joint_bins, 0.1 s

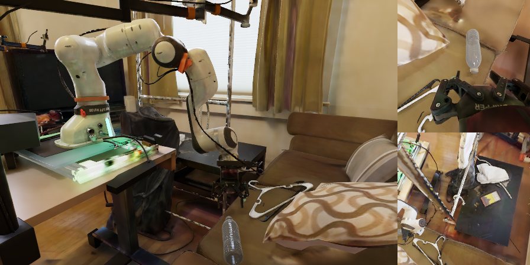R joints -62 76 4 -87 -75 132 -25, 189 -540 68, -58 -35 -73, -52 86 1, 89. Camera -520 -850 596, 81 52 -27, 54 -84 0

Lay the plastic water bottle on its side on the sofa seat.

129 116 132 116 130 125 130 254
